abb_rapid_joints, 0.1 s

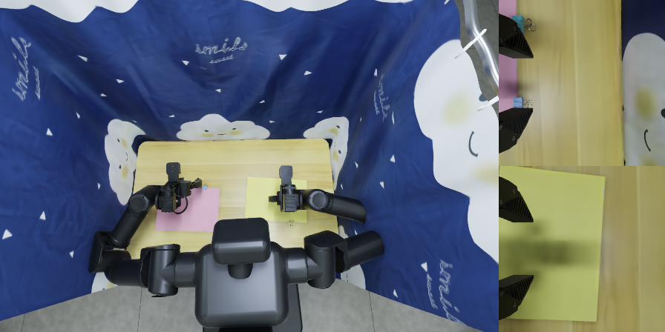R joints -31 -69 49 -150 -144 14 -90, 252 -180 108, 15 3 -99, -5 -100 -4, 69. L joints -2 57 0 -137 136 56 87, 359 228 126, 43 -6 -90, -10 -99 2, 64. Camera 58 -39 1273, 29 0 -96, -6 -100 -1
T_ROB_R: MoveAbsJ [-30.8,-69.2,49.1,-150.0,-144.2,13.7,-89.9], vmax, fine, tool0;
T_ROB_R: g_MoveTo 68.6;
T_ROB_L: MoveAbsJ [-1.6,56.9,-0.2,-136.5,136.1,56.3,86.6], vmax, fine, tool0;
T_ROB_L: g_MoveTo 64.0;

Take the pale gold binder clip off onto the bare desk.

T_ROB_R: MoveAbsJ [-40.5,-69.9,60.6,-151.5,-149.0,7.9,-89.8], vmax, fine, tool0;
T_ROB_R: g_MoveTo 62.0;
T_ROB_L: MoveAbsJ [-11.9,62.7,-11.0,-132.8,143.5,51.8,89.1], vmax, fine, tool0;
T_ROB_L: g_MoveTo 56.4;
